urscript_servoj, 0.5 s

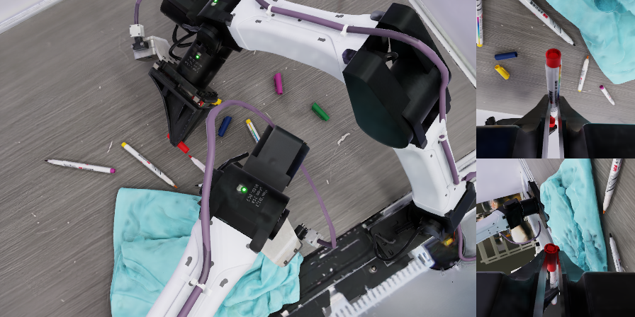R joints 21 130 102 -51 -64 12, 338 0 122, -26 87 -43, 11 -41 -90, 13. L joints -63 111 94 -68 -9 100, 234 -20 125, 17 -1 -98, -29 95 -6, 9. Camera 146 0 759, 16 -10 -98, -53 -85 0
servoj([0.3744, 2.2696, 1.7772, -0.8892, -1.1128, 0.2182]) # right
rq_move(218) # right
servoj([-1.1020, 1.9443, 1.6474, -1.1855, -0.1568, 1.7478]) # left
rq_move(230) # left

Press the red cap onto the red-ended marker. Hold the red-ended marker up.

servoj([0.3749, 2.2666, 1.7816, -0.9028, -1.1169, 0.2030]) # right
rq_move(255) # right
servoj([-1.0842, 1.9356, 1.6504, -1.1692, -0.1619, 1.7749]) # left
rq_move(255) # left
